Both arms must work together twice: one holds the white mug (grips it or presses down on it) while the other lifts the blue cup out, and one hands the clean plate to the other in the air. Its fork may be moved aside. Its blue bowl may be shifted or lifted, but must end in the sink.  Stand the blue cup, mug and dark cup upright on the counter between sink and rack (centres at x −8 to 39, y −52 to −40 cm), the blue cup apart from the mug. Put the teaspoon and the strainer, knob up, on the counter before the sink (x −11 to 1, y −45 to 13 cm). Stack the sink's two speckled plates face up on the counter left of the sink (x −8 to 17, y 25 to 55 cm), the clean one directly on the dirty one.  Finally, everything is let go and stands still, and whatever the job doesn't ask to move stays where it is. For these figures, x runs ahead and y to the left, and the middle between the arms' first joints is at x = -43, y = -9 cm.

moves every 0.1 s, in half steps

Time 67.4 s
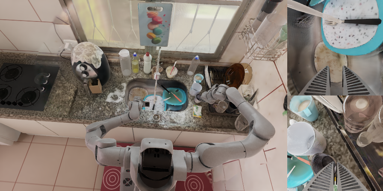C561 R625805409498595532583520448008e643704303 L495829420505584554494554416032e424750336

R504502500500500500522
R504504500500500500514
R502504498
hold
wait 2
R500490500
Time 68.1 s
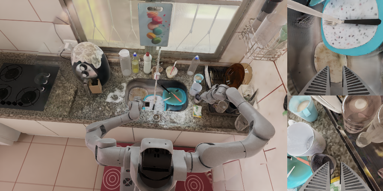C561 R625805408498595532583520448025e643704303 L495829420505584553494554416032e425750336

R500478500
R498464502e500476500
R494458504e500474500
R493448517 Le501490510
R495462508 Le501490510
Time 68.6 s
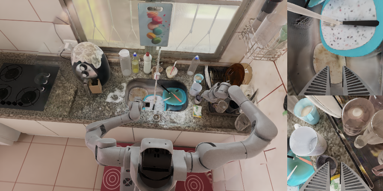C561 R626799408499595532583519448025e643700303 L496829420506585553494553416032e425749336

R494476502 L494494506
R494482504
R494482504e498476504
R494480504e498472504
R497466518
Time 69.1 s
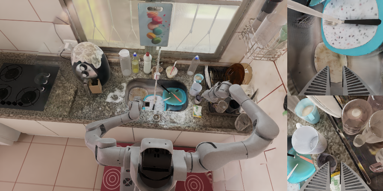C561 R626796407498595531583519448025e643697303 L495829420505584554494554416032e424748337

R497474514
R498484504
R498488502
R496492500e498480504
R496496500e498480504
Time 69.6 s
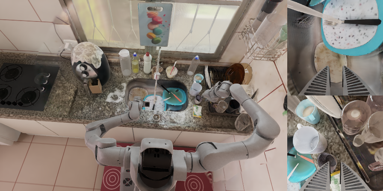C561 R626795407498595531583519448025e643695302 L495829420505584553494554416032e424748337

R497482516
R497488510
R496494504
R498498502
hold
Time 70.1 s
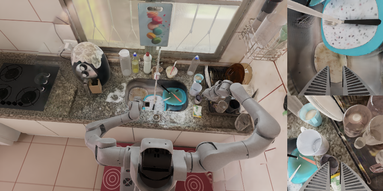C561 R625793408498595532583520448025e643694303 L495829420506584553494554416032e424748337

hold
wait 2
R488502505500498504500 L498512502496500500500
R477502510503498508500 L496522504492500501500
R457508515505498516500 L491538513488500501500
R440510523510498523500 L489552515484500501500
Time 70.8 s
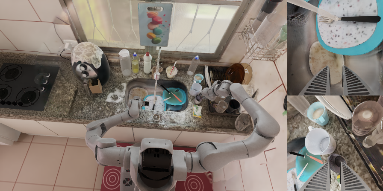C561 R618794411489593536582529450025e643694303 L494835421505588547494547412032e426748338

R438514523510500525500 L489558517480500504500
R440514523510500525500 L491558517480500502500e524484530
R436512525508500527500 L495548516486500501500
R438514525508500527500 L493540517494500502500
R438516525510498525500 L501534508496500500500
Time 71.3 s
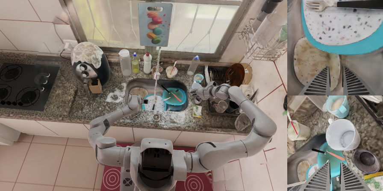C561 R601796419467584544572552454025e643698304 L491848424503593536494536407032e430747342

R436516523510498525500 L504530500
R438516523508498525500 L504516506502500500500
R438518523508500525500 L503506512506500500500e500498502
R438518523508500525500 L502498520510502499500e494500496
R438518523508498523500 L498492526514500499500
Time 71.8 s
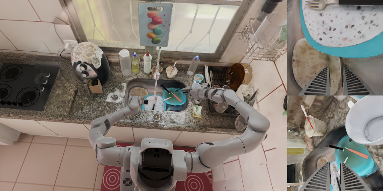C561 R584798426449569551558571461025e642703308 L492850427504591540494541409032e431748342

R445518518508498521500 L497480516516500499500
R451516514506498520500 L494472504514500499500
R461516511505500516500 L490464505514500499500
R465512511505500512500e493530511 L488464505516500499500
R473510508503500510500e495530508 L490462507518500501500
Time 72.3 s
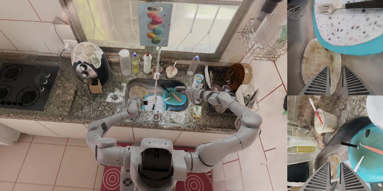C561 R572798431439557554546582466025e639708313 L492843428506586551494552415032e426749337

R482518501501498508500 L493460511520498500500
R484516499500498506500 L495460512524498498494
R482510499500498506500 L495460514526500498494
R484506503502498506500 L491460515528500500480
R484504505 L489458515528498500483
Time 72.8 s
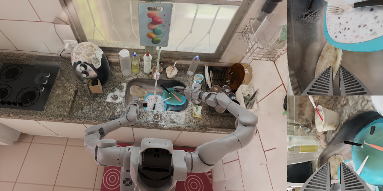C561 R568801432435553555542585468025e638712315 L492833430507573568495568427013e423752331

R484506501500498504500e496522500 L494476502518498499483
R484502503502500506500e496524498 L498486498512500499491e498524468
R495520490 L498492502508500499500e500520476
R496514494500498502500
R498506498 L498488498504500502500
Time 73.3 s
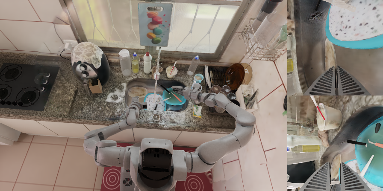C561 R566801433433549556538587469025e637715316 L491831430507568573496574432003e421756326

R498506496 L498474496508500501500
R498502496 L496466494510500499497
R498502496 L495466492510500499497e492512473
R498502494e501512492 L496470494508500499497e494514472
R498502496e501512492 L499480490506500500497
